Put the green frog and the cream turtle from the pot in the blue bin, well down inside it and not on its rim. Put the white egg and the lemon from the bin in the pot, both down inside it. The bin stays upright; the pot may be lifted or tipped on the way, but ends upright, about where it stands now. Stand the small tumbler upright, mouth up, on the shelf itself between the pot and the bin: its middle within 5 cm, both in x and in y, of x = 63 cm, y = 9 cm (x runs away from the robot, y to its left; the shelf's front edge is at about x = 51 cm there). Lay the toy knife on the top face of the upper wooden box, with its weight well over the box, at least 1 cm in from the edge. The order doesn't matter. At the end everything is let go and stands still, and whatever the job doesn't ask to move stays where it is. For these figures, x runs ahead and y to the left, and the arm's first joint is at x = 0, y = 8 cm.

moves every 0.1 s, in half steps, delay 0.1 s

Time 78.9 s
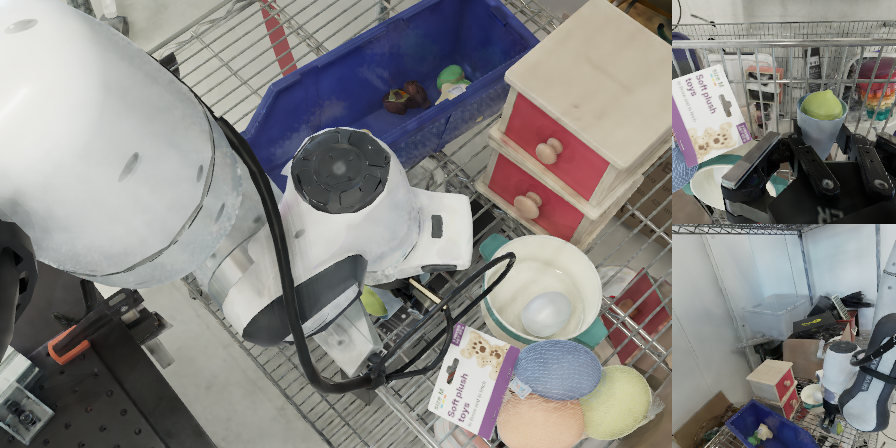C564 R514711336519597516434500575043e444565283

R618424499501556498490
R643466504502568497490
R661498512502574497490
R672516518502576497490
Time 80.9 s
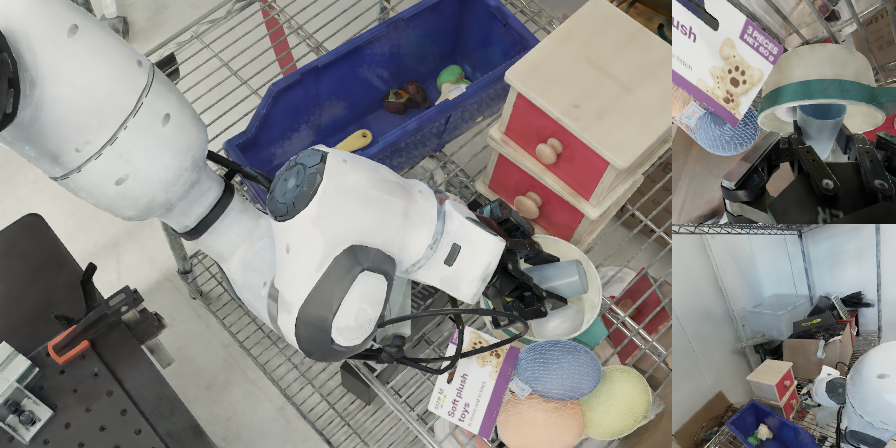C564 R556708333577564500498502600043e425603322

R505508519
R504508514
R505506507
R503502502
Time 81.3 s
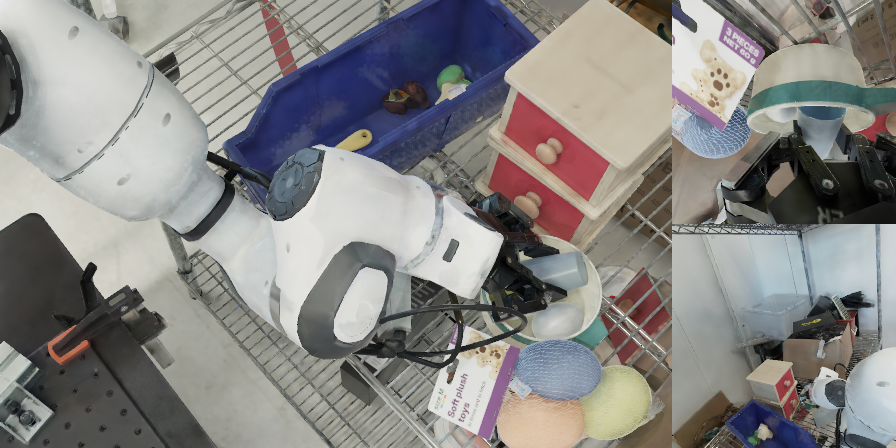C564 R556709336578563502497500600043e425605322

hold
hold
hold
hold
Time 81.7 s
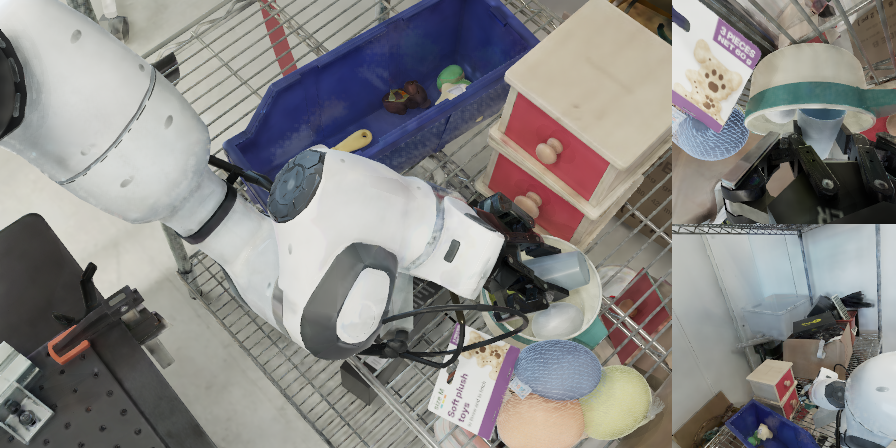C564 R557709336578562502497500600043e425605322

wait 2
R498480499500500507490
R498462499499500513490
R498438499500502532490
R496422495498502552490
R473414499506514570490
R453404510513522579490
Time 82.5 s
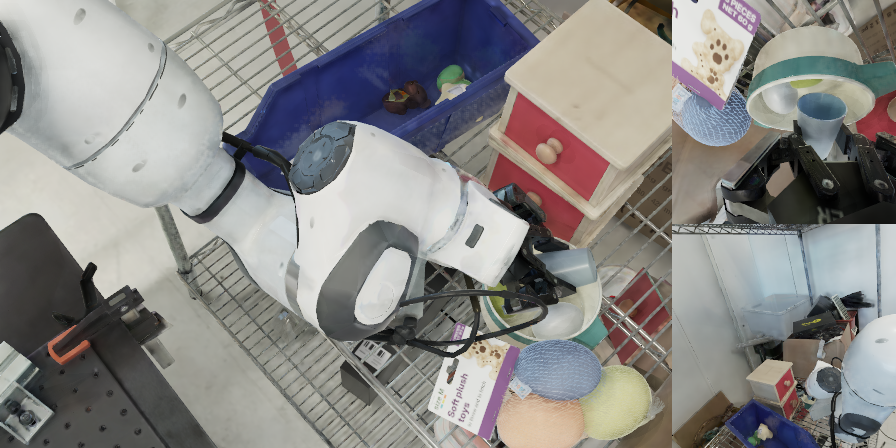C564 R558705335570571499501501600043e429595317

R419410525524538578490
R391428534531550575490
R374456534538560570490
R371478532542566568490
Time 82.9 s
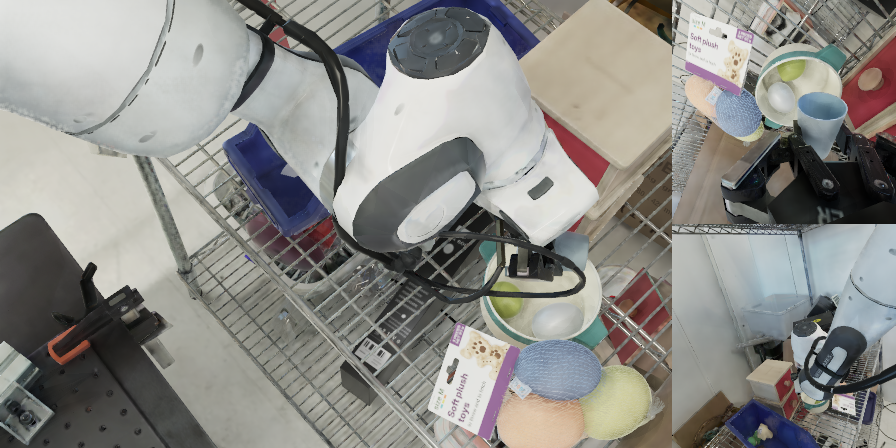C564 R550693337539592497525493597043e435573301

R379492526547568566490
R391494521553568565490
R402494518559568562490
R406494515563566559490
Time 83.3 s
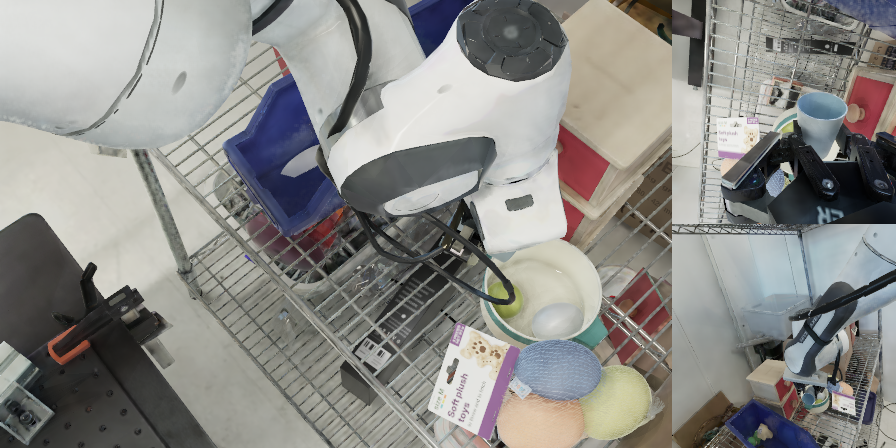C564 R534693342510599513560484578043e437566293

R409496515568564555490
R409498515572560551490
R415500516576556544490
R421502513578554540490
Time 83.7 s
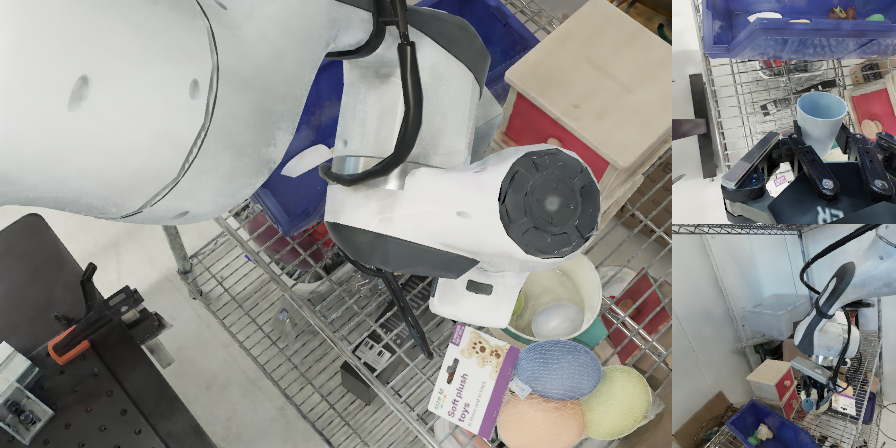C564 R524696345495589546588482544043e442563283

R430504510581552535490
R438506511584552530490
R450522511581552523490
R459542511578550521490
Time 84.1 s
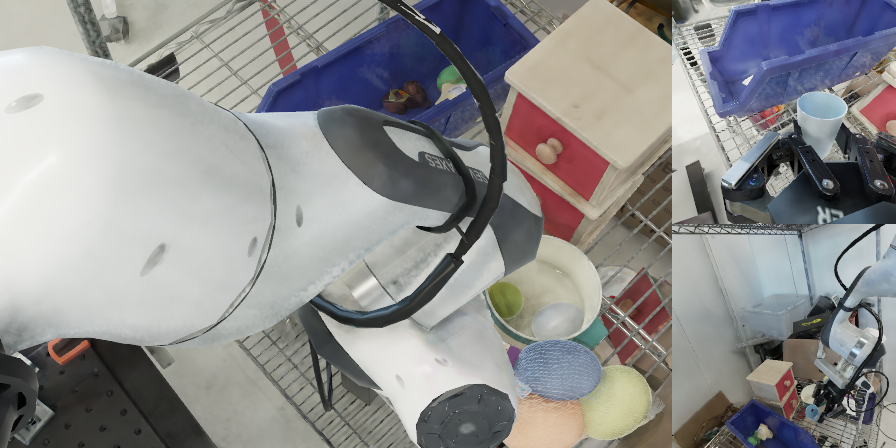C564 R514699347499562579599489509043e449565273

R469562510561538514490
R481578510547528511490
R491568511529516505490
R501552514518508501490
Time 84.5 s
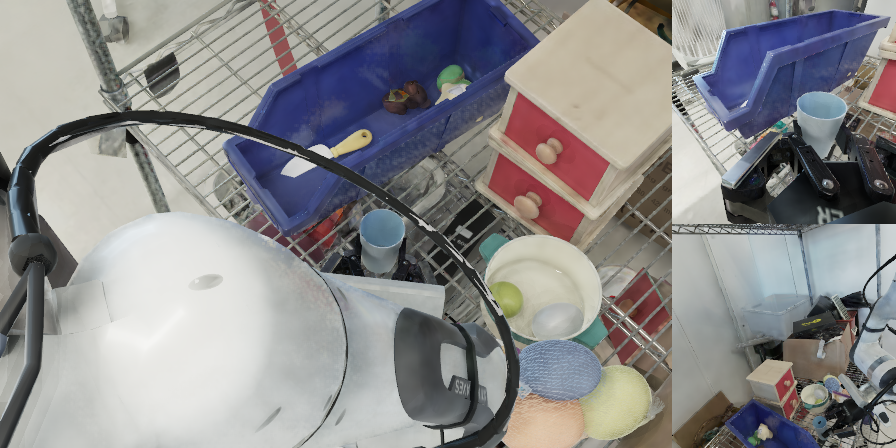C564 R508709346512537592599500487043e459574267

R512532516511504497490
R515518518507502495490
R513504514507502495490
R508502509505500496490
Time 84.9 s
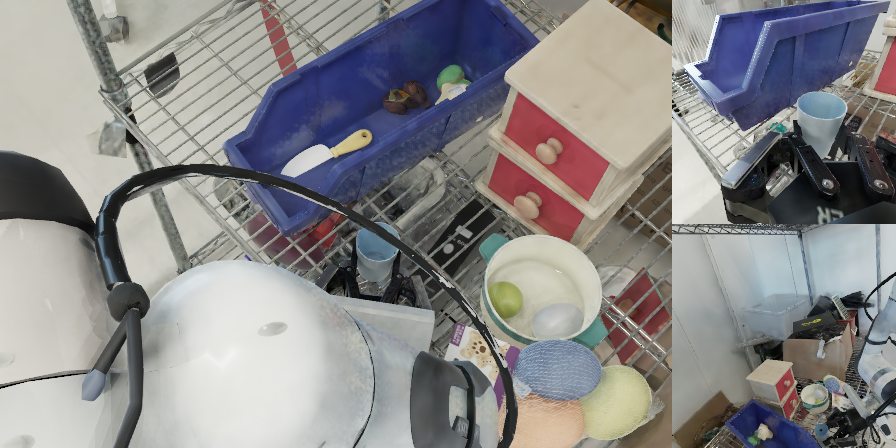C564 R508715347514533593599502484043e463581267

R506502506
R504502505
R502502504
R502502504
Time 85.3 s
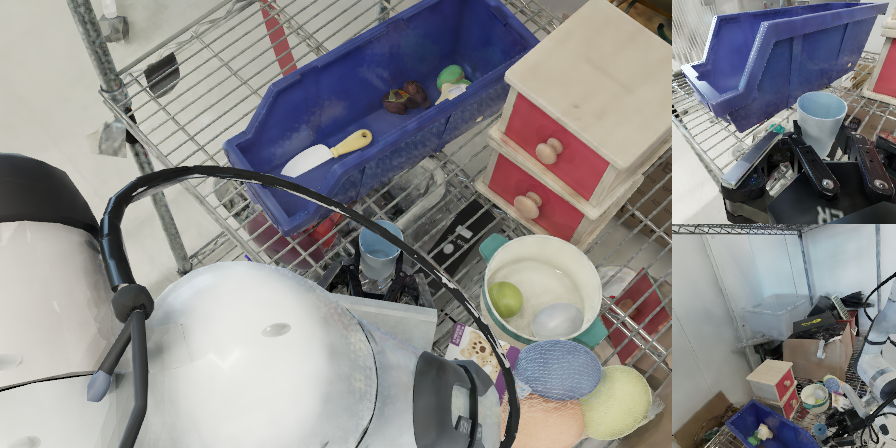C564 R509715348514533593599501484043e463582267

R501502503
hold
hold
hold
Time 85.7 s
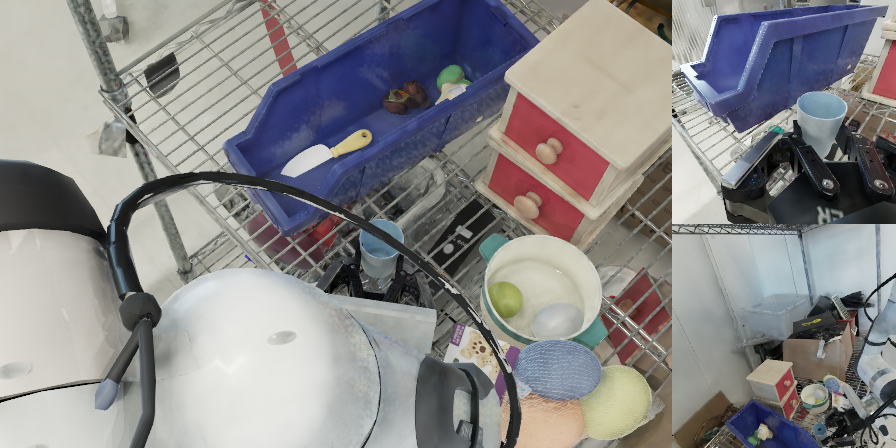C564 R509715348515531594599500484043e464583266

hold
hold
hold
R498500499500500500516
R498500499500500500516
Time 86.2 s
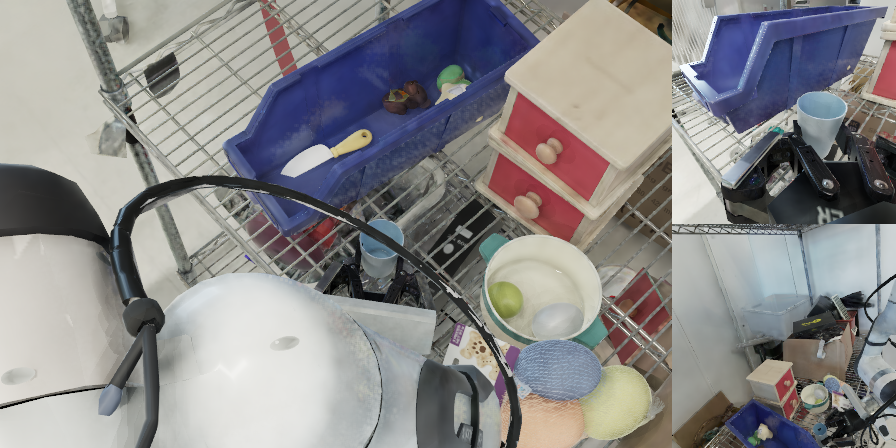C564 R509715348515531594599500484043e464583266

R498500499500500500516
R500496500500500500509
R499482481
R499470462
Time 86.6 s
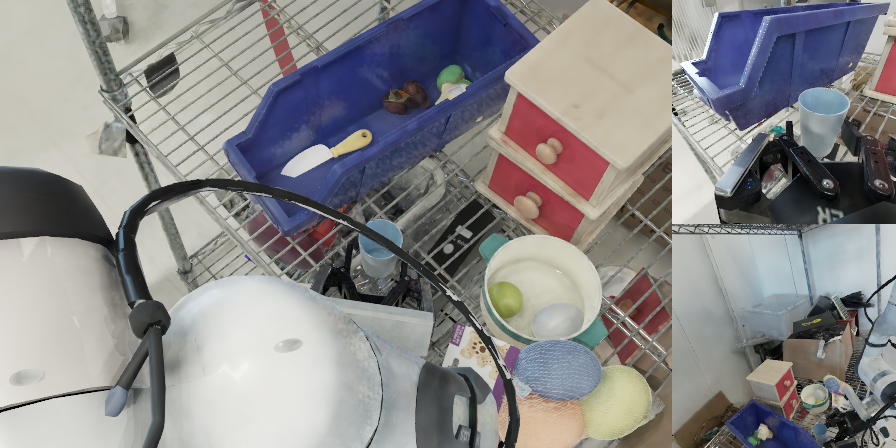C564 R509717348515531594599500484059e464583266

R493444440492496498500
R484420424485492498500
R477374436462480494500
R473340455438470495500
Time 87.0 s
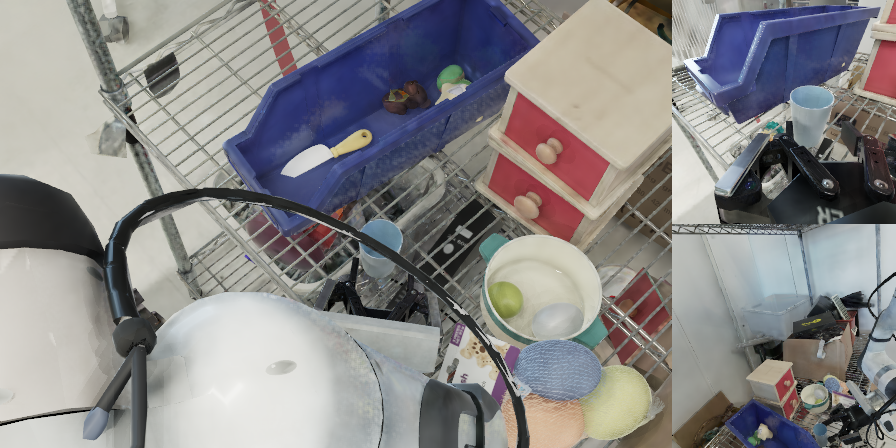C564 R510713341514534593599498486059e462578264

R467322493419460493500
R461318524406458490500
R461360528429470492500
R458398541433474492500
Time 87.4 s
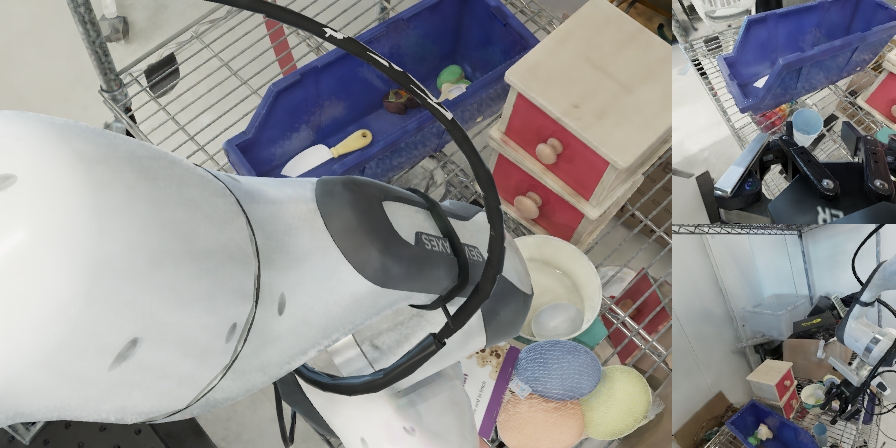C564 R509693341498565576599492509059e445558267

R463446520450484495500
R472468521445482496500
R482474520450486495500
R493472553444480493500
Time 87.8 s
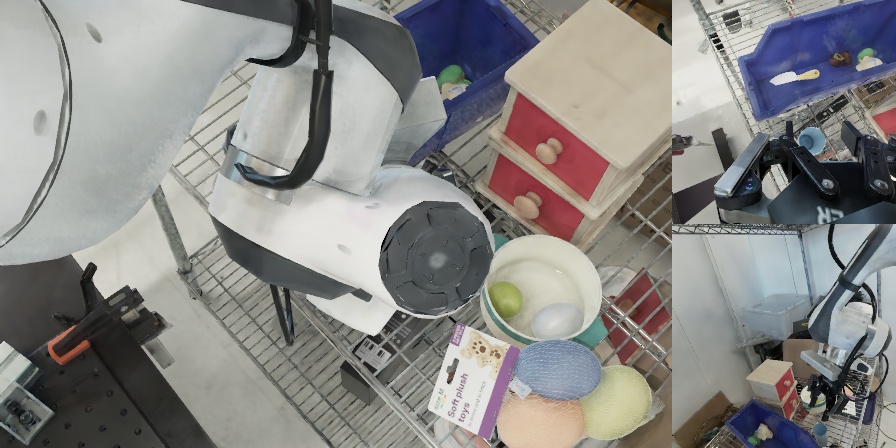C564 R504683348492584554596493525059e432551273

R499472557454486492500
R504474594441478490500
R514496612440478491500
R530514628436476491500
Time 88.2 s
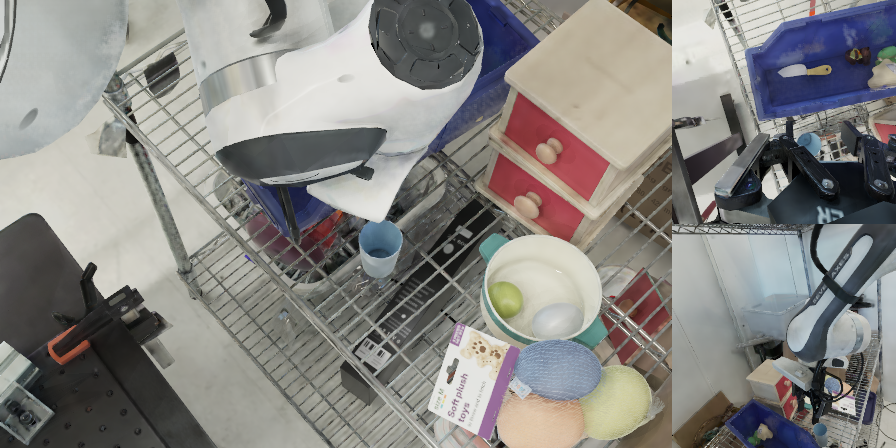C564 R502679357492595529592496539059e429552280

R539528617449484492500
R547538596462490494500
R544532555475498495500
R540516523484502496500
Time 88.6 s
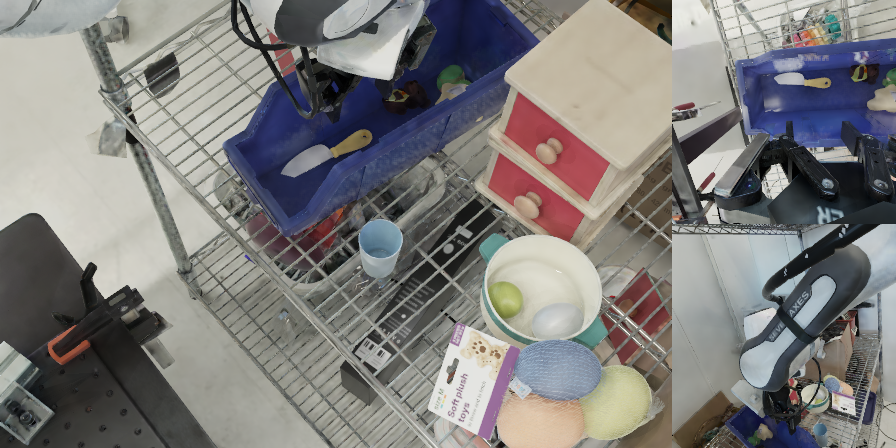C564 R503683375493600506587504550059e431563294

R529498505490504497500
R517486498492504498500
R508482498494504499500
R504482498494504499500
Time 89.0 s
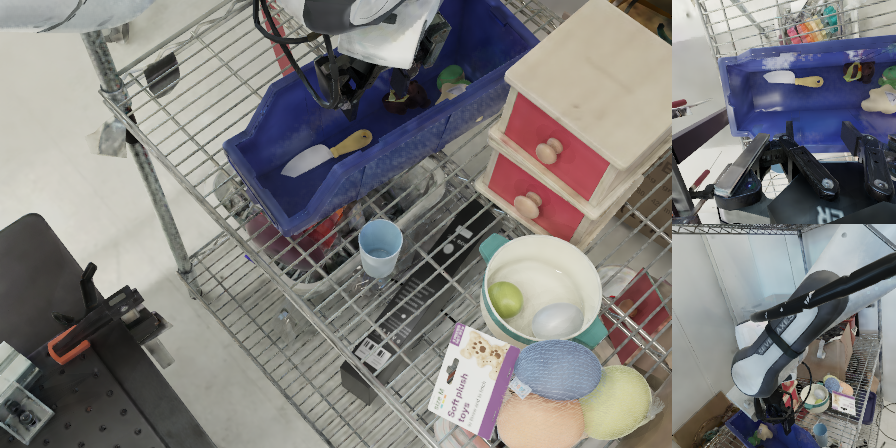C564 R507685377493600503587504550059e434568298

R501488498
R498494499
hold
hold
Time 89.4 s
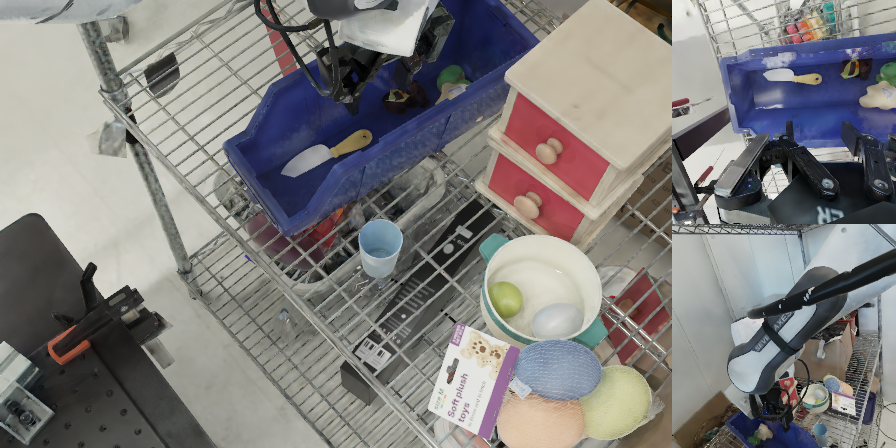C564 R507683377494600501587505548059e433568299

hold
hold
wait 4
R492514509500500500511
R488528521501500503511
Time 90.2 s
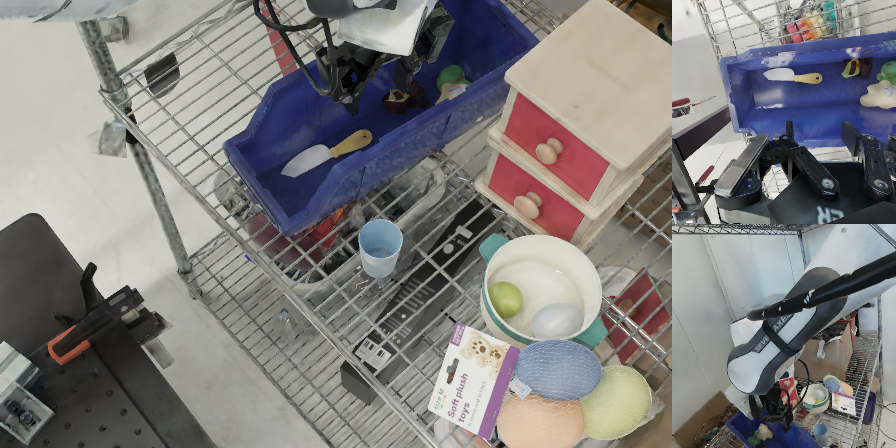C564 R507684377494600500588505548060e433569299

R478550538501500503509
R475566555
R479562557503502502500
R487572555
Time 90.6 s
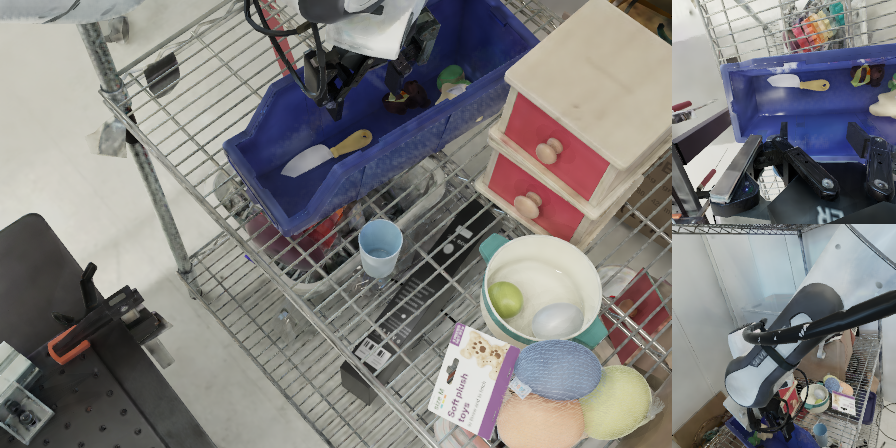C564 R504690379492600498587508548070e434572302

R496580548504504500500
R500570539506504501500
R504578532506504501500
R507580527507504500500
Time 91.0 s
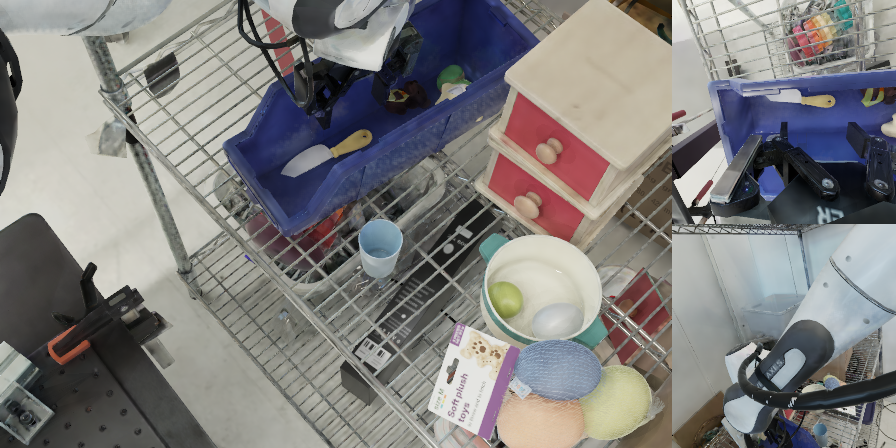C564 R501701383492600497587509548070e435579306

R508564526509504500500
R507558525509502500500
R505550524509502500500
R504534525509502500500
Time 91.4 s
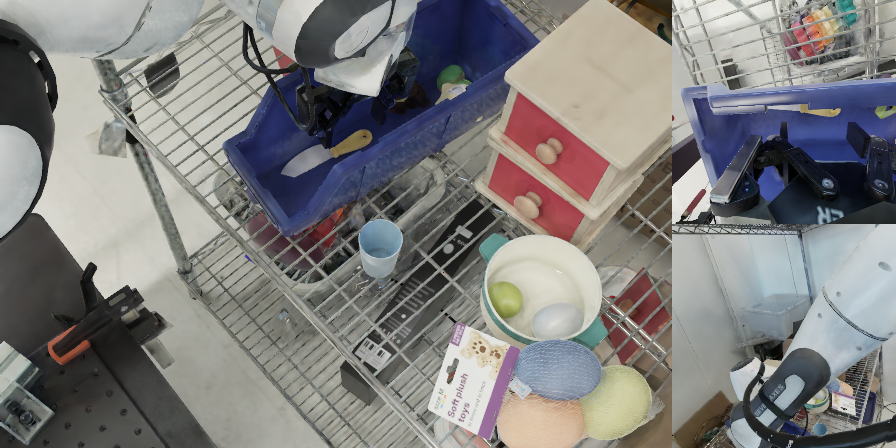C564 R501711383492600496587508548070e437585309

R505520524508502502500
R505508524508502502500
R505500524508504502500
R502498520508504502500
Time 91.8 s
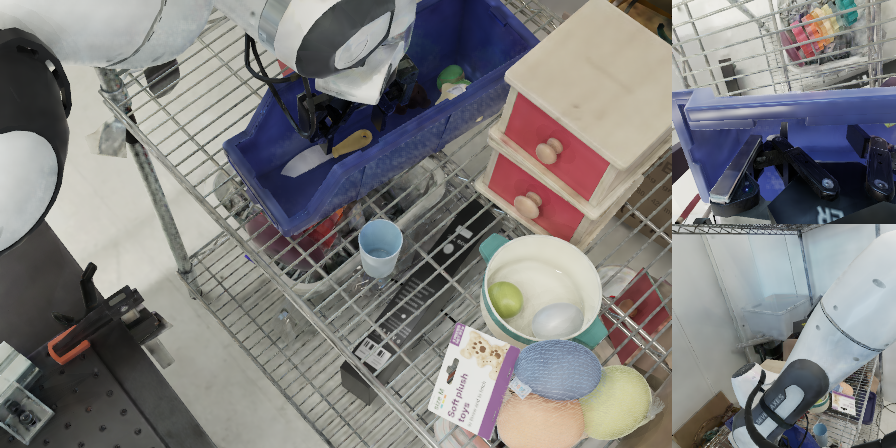C564 R502714384493600496587508548070e437588310

R502508517508504502500
R502518513508502502500
R502528508506500501500
R503532506
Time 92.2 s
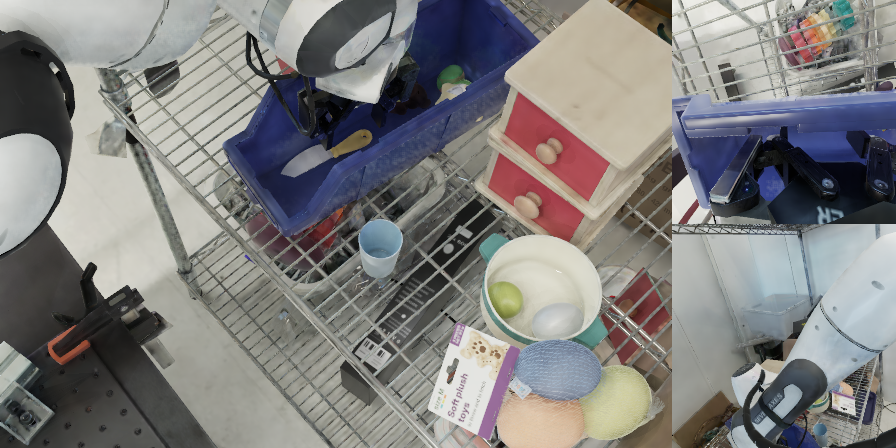C564 R502715385492600498588508547070e438588310

R503524506
R504520509
R504518509
R504518509
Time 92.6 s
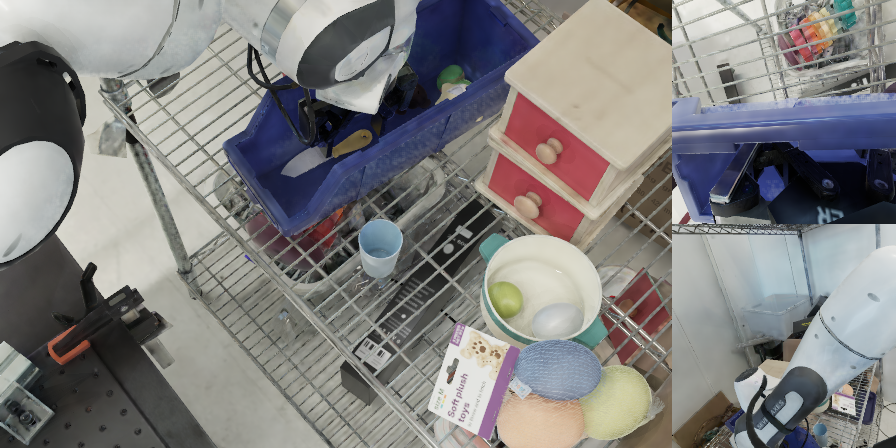C564 R502719385492600498588508547070e438591310

R502520508
R503522506
R503518506
R505512507
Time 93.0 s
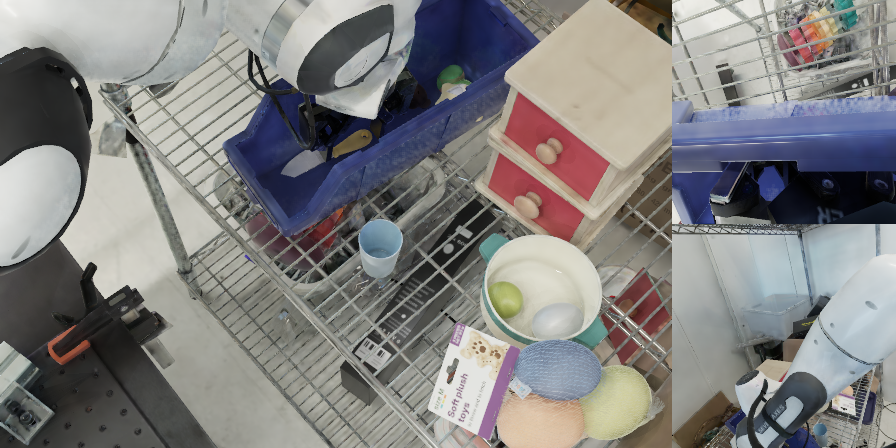C564 R502721385492600498588508547070e439592311

R505506507
R505502507
R503500506
R501500505
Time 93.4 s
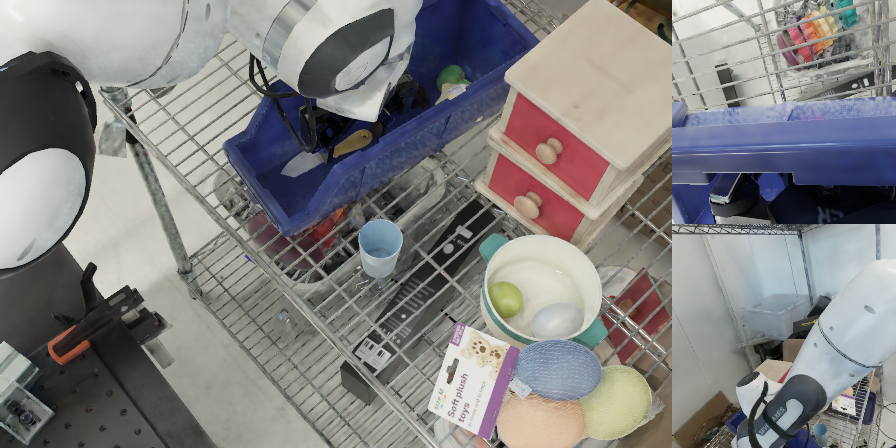C564 R502722385492600499588508547070e439593311

R501502505
hold
hold
hold
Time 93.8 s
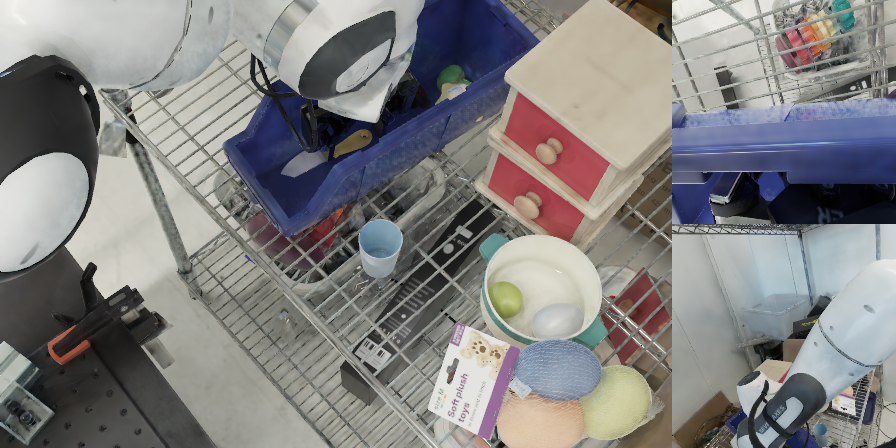C564 R502722386492600500588507547070e439593311

hold
hold
hold
R500500500500500500471
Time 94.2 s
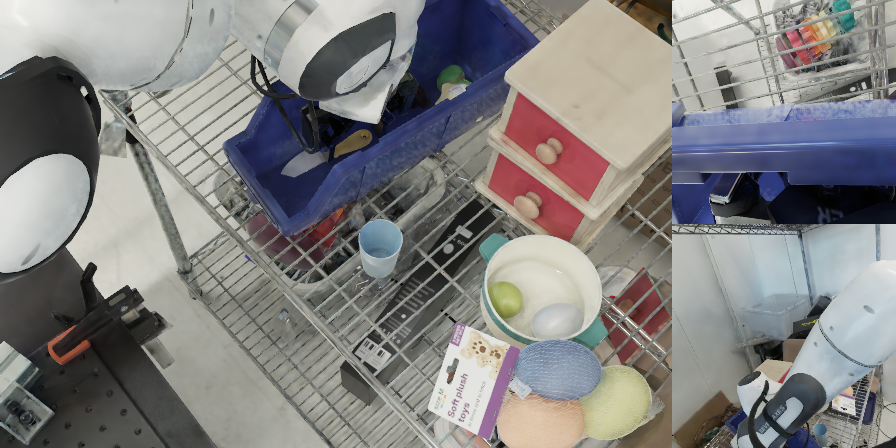C564 R502722386492600500588507548070e439593311

R500500500500502500471
R500500500500502500473
R499500497500500500483
R497504494497500501486
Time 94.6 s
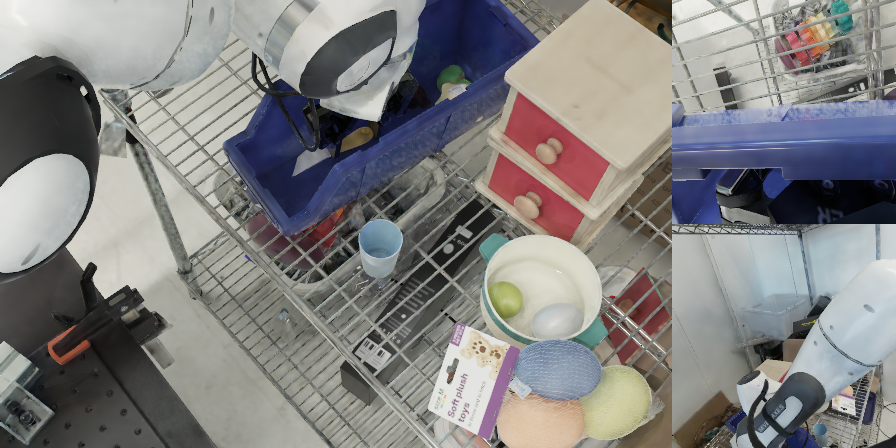C564 R502722387492600501588507547055e439593310

R498502496497500501486
R498502496497500501487
R498502496
R498502496
R498502496
R498502496
R498502496
R499502497
hold
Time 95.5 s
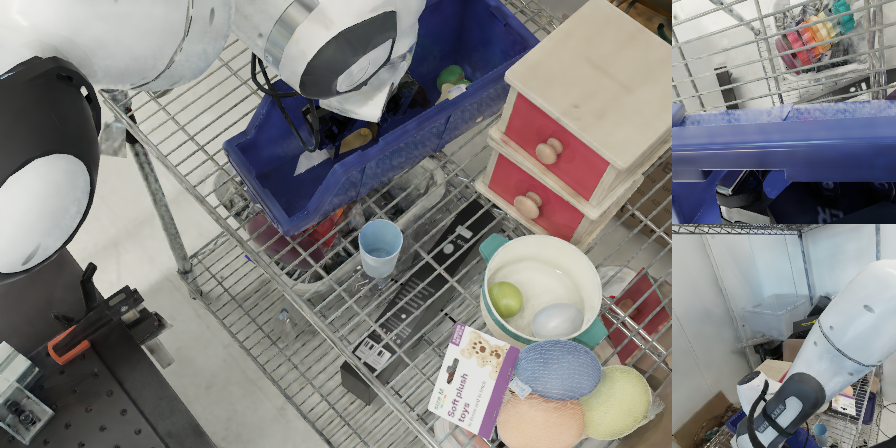C564 R502722386491600501588507547055e439593311

hold
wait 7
R501482498
R501462498
R501428498
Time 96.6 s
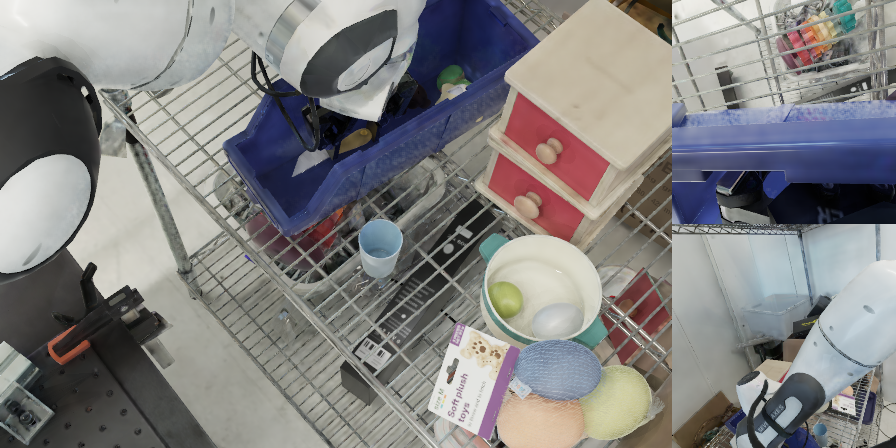C564 R502722386491600500588508548055e439593310

R501394498
R500352500
R498322499
R498300492
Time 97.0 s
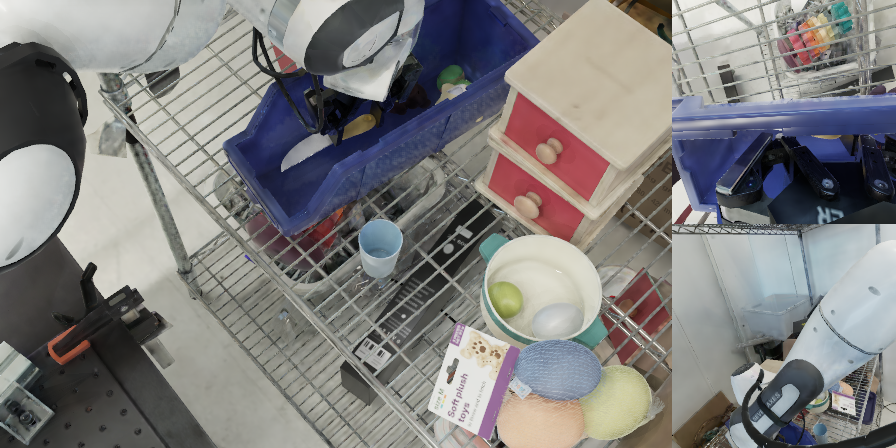C564 R503712387491600499587508548055e438589309

R496288486
R499288481503500499490
R503290479503496499490
R515320474501476498490
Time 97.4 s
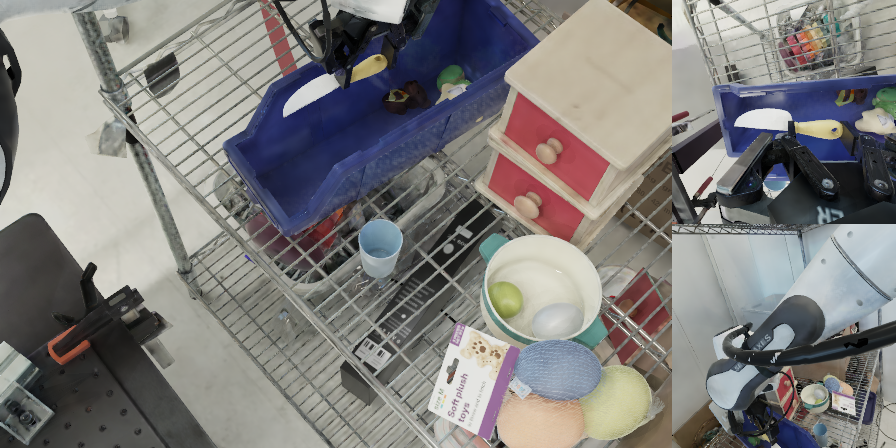C564 R505684388492600499587508548055e435577304

R528348475501458498490
R542390475502438497490
R551422479502426497490
R557450482502418497490
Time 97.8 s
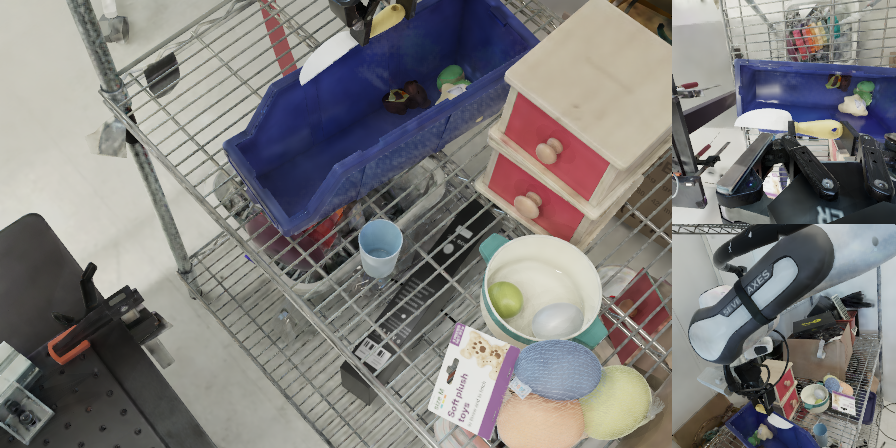C564 R510663384494600496576507564055e434570300

R556462486503412499490
R561472491503408499490
R562478492504406498490
R564482493504406498490
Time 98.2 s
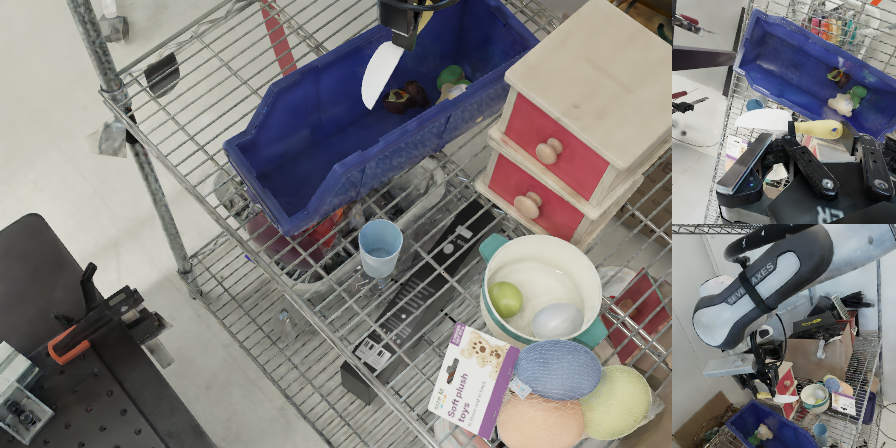C564 R518659380498600493543507590055e437571299

R564480493504404498490
R564478493504404498490
R566478494504404498490
R566476494505404496490
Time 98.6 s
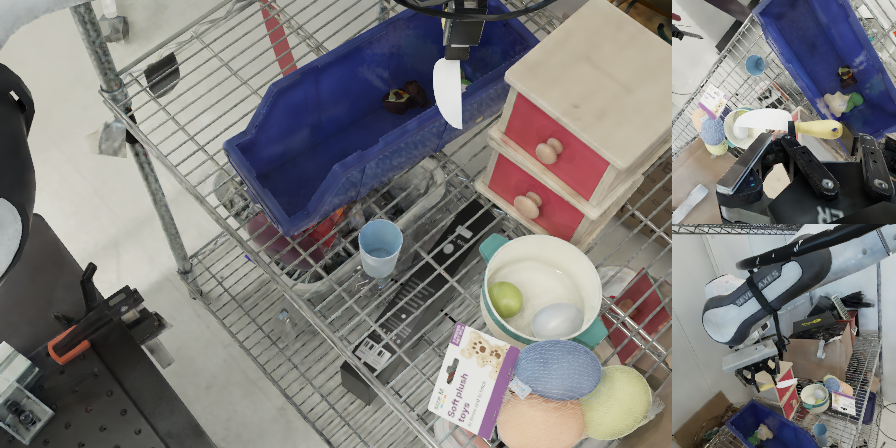C564 R527659377502600492499508600055e441574297

R566478497505404496490
R569482496506406494490
R574488499506408494490
R581506496506418494490
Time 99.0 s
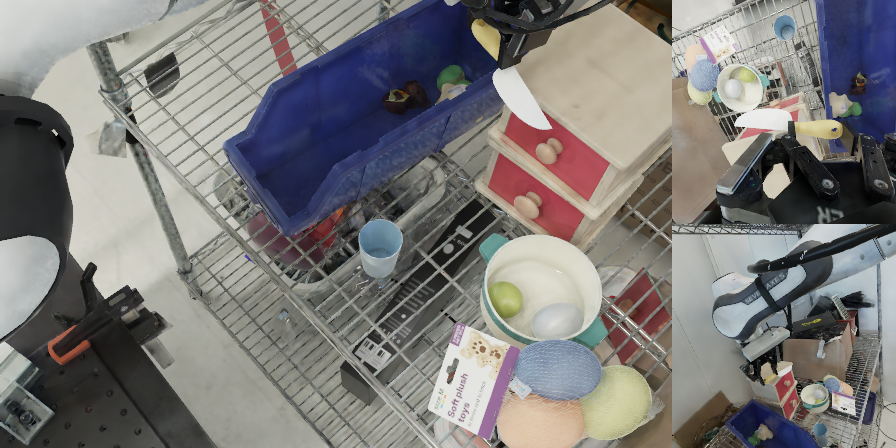C564 R535658373506600493455509589055e445577296

R589522493507428495490
R580530497507448495490
R567532504509466496490
R546524512509480496490
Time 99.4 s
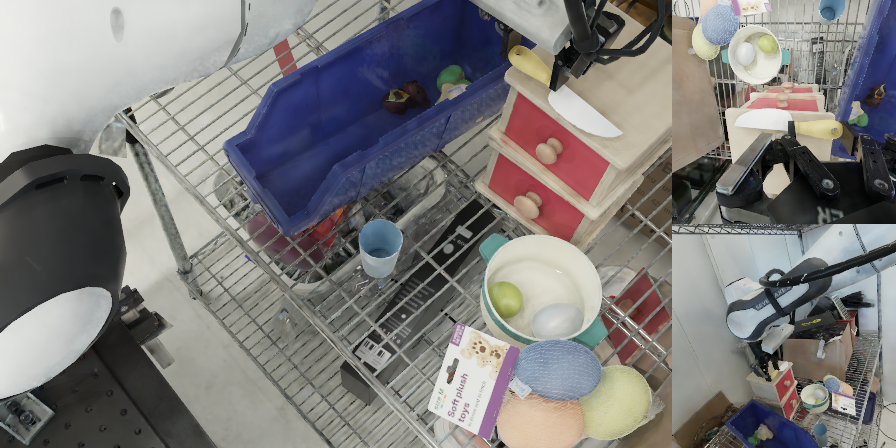C564 R545664369508600494430510571055e449582294

R528514520507486495490
R518498524507490495490
R513492521507492495490
R512492519507492495490
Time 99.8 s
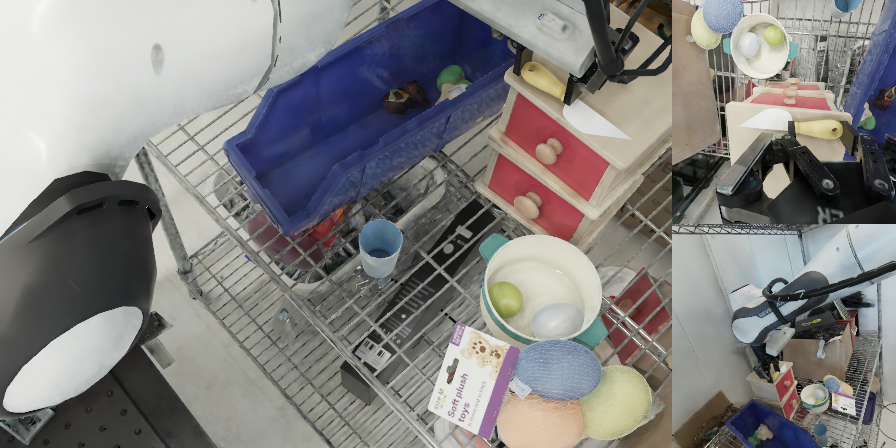C564 R548668369508600495427510568055e452586294

R511492518507492495490
R511492518507492495490
R511492518507492495490
R512494516506494497490
R507494511506494497490
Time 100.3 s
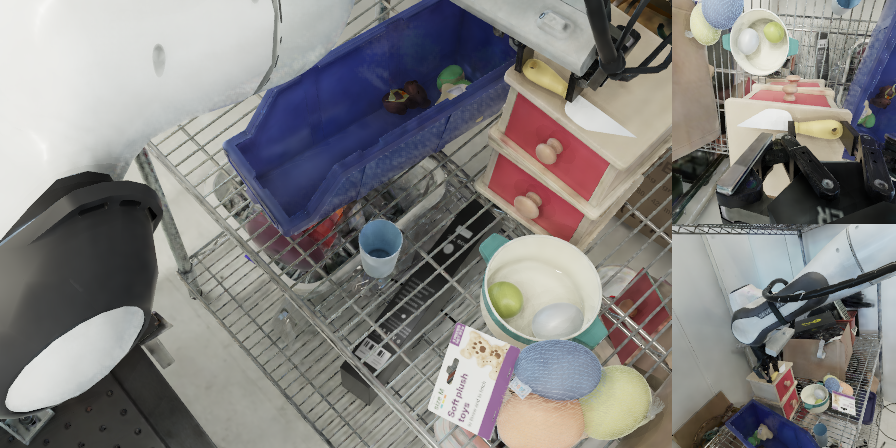C564 R549667370510599496427510567055e452586294

R505494507505496499490
R503494502
R499494497
R498496496
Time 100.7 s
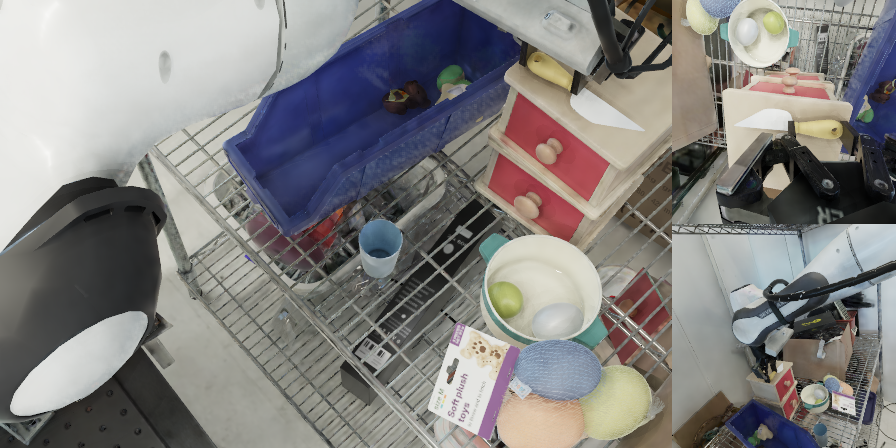C564 R550667371511599499425509566055e452586294

R495496497
R494496499
R495496497
R495496497
R495496497
R497496498
R497496498
